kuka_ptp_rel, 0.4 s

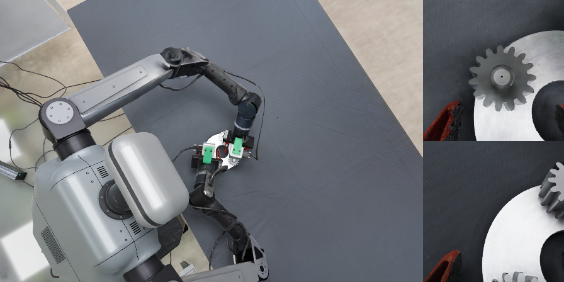R joints -8 153 -45 -85 -75 53, 289 19 38, 45 55 -70, 77 -64 0, 57. L joints -18 170 -104 -15 69 78, 367 -33 35, -45 -43 -78, -70 72 1, 56. Camera 246 -61 1231, 6 9 -99, 86 -52 0

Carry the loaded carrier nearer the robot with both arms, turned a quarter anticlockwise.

R: PTP_REL {A1 -0.63, A2 -0.04, A3 -0.85, A4 -0.55, A5 0.87, A6 -0.27}
R: GRIP(57.9)
L: PTP_REL {A1 0.52, A2 0.30, A3 -0.95, A4 0.20, A5 -0.03, A6 0.76}
L: GRIP(56.3)
